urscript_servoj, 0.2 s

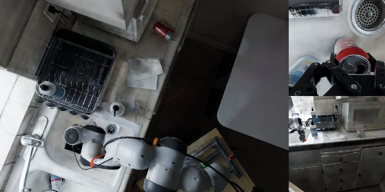R joints 17 35 19 -106 -17 138 100, 519 371 -109, 0 0 -100, 80 59 0, 65. Camera 411 76 1219, 9 -6 -99, -54 -84 1
servoj([0.3021, 0.6040, 0.3372, -1.8587, -0.3016, 2.4089, 1.7382])
rq_move(64)

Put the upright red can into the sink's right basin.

servoj([0.3021, 0.6030, 0.3371, -1.8595, -0.3016, 2.4089, 1.7382])
rq_move(0)
